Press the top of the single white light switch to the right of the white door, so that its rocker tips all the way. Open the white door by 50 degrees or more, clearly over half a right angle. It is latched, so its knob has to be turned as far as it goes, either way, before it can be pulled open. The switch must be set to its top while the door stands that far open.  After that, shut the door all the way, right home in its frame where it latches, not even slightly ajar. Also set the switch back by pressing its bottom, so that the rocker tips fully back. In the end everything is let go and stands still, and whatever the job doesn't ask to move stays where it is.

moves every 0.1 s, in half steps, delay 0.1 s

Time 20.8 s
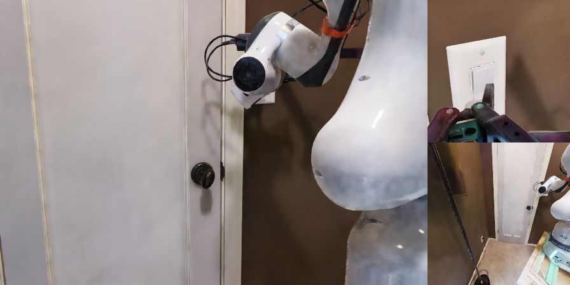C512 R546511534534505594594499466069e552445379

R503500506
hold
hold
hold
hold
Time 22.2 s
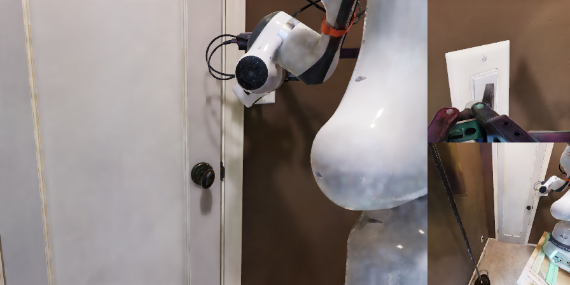C512 R546511538533505594595500467069e550445382

R503504531
R503504531
R503504531
R503502527
R505502524
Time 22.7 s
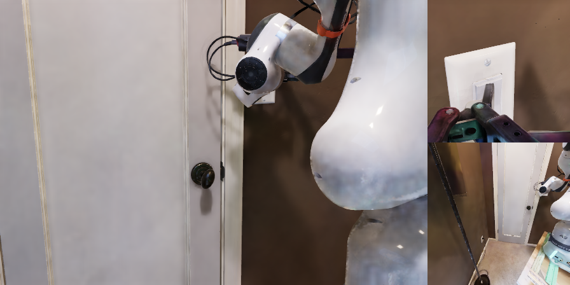C512 R547511543533505594595500467069e548447386

R504502518
R504500518
R504500521e490506517
R504500521
R504500518
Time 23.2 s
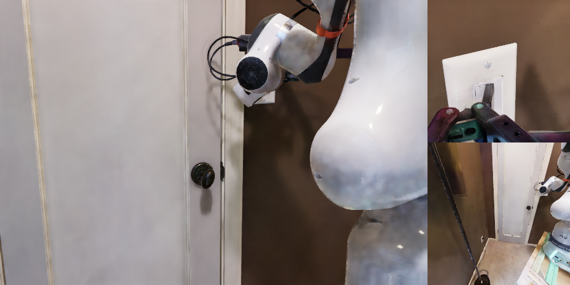C512 R547512544533506594595500467069e547447388

R501500519
R500500521
R500500521
R500500521
R500500521
R500500521
R500500521
R500500521
R500500521
R500500521
R500500521
R500500521
R500500521
R500500500500500500500
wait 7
R496500495
R496500491
R489506466
R482512442
R465534404501498503500
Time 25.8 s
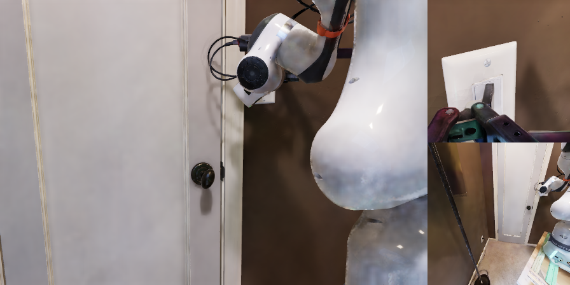C512 R547513544532507595595500468069e547447387

R454548375504498505500
R438572362506496510500
R429588357506492513500
R424602370509490517500
R424608383510486519500
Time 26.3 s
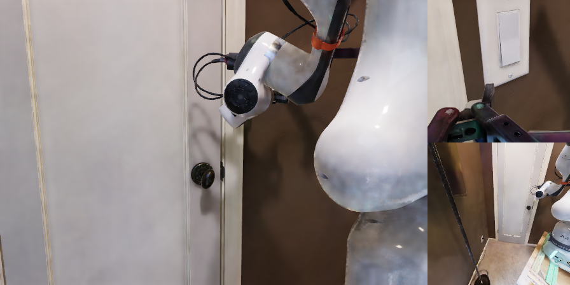C512 R535527527527509596596505472069e548445382

R421614405511484522500
R420622422511480522500
R416630445511478522500
R413636462508474523500
R411634486507472520500
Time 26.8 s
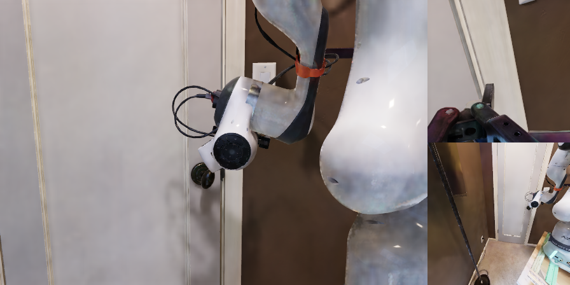C512 R518550512512509599597521486069e540448386

R413632504505470519500
R419616530506470515500
R424604549505470512500
R437582563505472507500
R447566569504474505500
